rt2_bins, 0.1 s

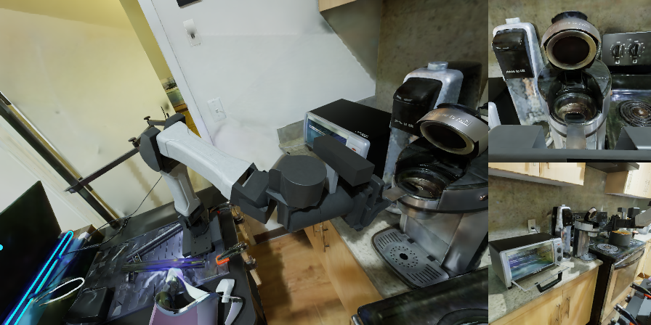R 429 -306 282, 99 3 -15, 2 -100 -8, 20. Camera 201 -521 602, 5 85 -53, 93 -24 -29

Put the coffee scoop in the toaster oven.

0 117 130 138 125 126 130 255
